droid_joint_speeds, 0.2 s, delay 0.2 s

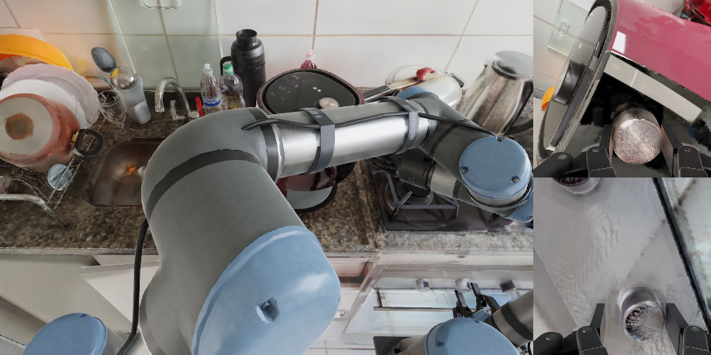R joints -153 -164 -134 -62 206 -68, 247 -558 -166, 100 1 0, -1 39 -92, 50. L joints -151 -127 -68 -124 157 -80, 395 -184 257, 66 70 -27, 18 -49 -85, 41. Camera -110 -5 751, 64 1 -77, 1 -100 -1

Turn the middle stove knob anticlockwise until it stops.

[0.01, -0.02, 0.00, 0.03, 0.01, 0.17, 0.42, 0.00, 0.00, -0.01, 0.00, 0.01, -0.02, 0.36]
